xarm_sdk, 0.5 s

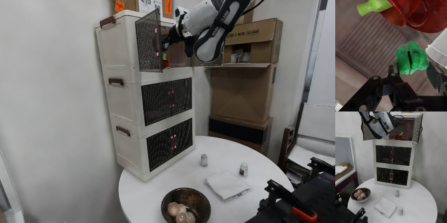R 810 104 689, 92 26 -29, -39 68 -63, 45. Camera 22 472 612, 86 -43 -29, -46 -88 -5
arm.set_servo_cartesian([810.5, 103.9, 688.8, -115.0, 46.1, -93.1])
arm.set_gripper_position(436)

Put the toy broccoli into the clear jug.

arm.set_servo_cartesian([827.9, 160.0, 696.0, -137.6, 66.8, -116.0])
arm.set_gripper_position(45)
